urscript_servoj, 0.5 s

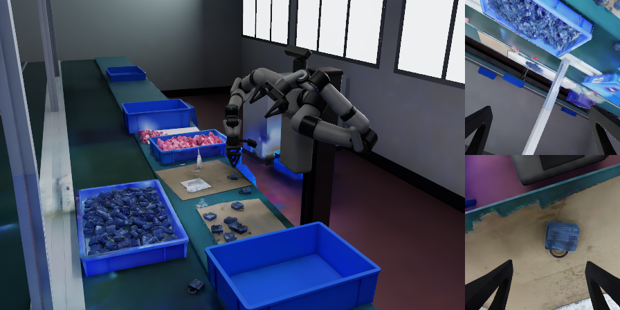R joints -22 74 -52 -149 -48 -12 -82, 251 -106 80, -3 0 -100, 29 96 -1, 67. L joints 46 69 127 -142 27 -38 -86, 278 254 426, 79 0 -61, -31 86 -41, 89. Camera 898 1707 817, -31 -89 -34, -94 33 0
servoj([-0.3755, 1.2845, -0.9046, -2.5975, -0.8421, -0.2063, -1.4287]) # right
rq_move(64) # right
servoj([0.7945, 1.2095, 2.2221, -2.4818, 0.4667, -0.6673, -1.4946]) # left
rq_move(3) # left

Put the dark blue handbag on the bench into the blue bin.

servoj([-0.4206, 1.2026, -1.0508, -2.5616, -0.9430, -0.0726, -1.4352]) # right
rq_move(68) # right
